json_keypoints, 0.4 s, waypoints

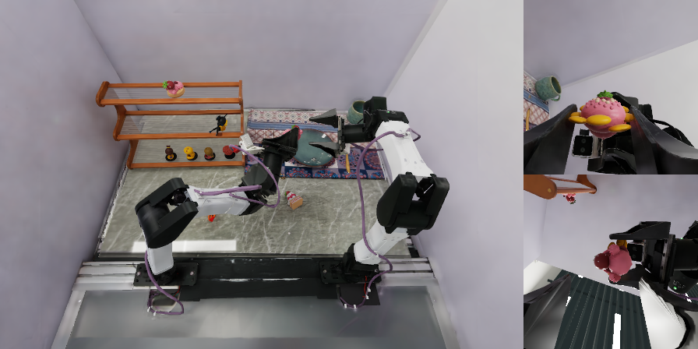R 359 -174 309, 20 92 -35, -93 7 -35, 76. L 348 -93 314, 94 -20 28, -32 -21 92, 59. Camera -122 8 859, 52 -2 -86, -2 -100 2
{"right": {"points": [335.7, -283.9, 350.9, 404.2, -177.2, 325.6, 314.5, -170.8, 292.0]}, "left": {"points": [235.7, -68.5, 280.4, 335.7, -101.3, 350.2, 361.0, -84.6, 277.5]}}

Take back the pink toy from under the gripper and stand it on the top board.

{"right": {"points": [334.5, -298.9, 339.2, 397.4, -189.3, 312.4, 306.5, -185.7, 283.7]}, "left": {"points": [276.0, -13.1, 303.4, 382.7, -54.3, 344.4, 395.1, -34.7, 314.3]}}
